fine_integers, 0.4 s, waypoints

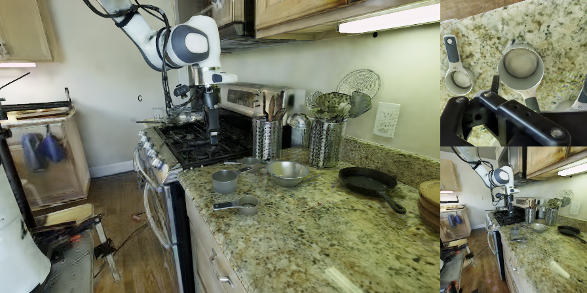R 513 112 162, -2 -8 -100, 32 94 -8, 88. Camera 219 -484 374, 45 83 -33, 87 -49 -4
51275,11193,16163,-5095,-30943,1327,8820

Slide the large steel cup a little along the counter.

done
